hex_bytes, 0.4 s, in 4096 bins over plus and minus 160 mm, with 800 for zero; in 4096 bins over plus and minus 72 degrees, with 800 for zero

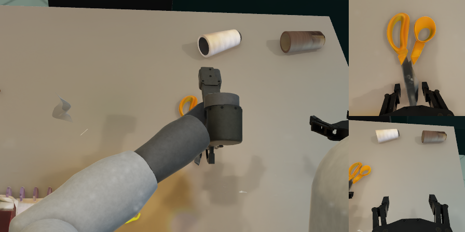R 378 677 500, -20 56 80, 97 1 24, 72. L 142 836 524, 0 92 39, 100 0 1, 41. Camera 854, 9 81 58, 99 -11 0

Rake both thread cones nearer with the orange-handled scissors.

7B26F388C7DC80D8155F68597D36977FA81C81A6CB
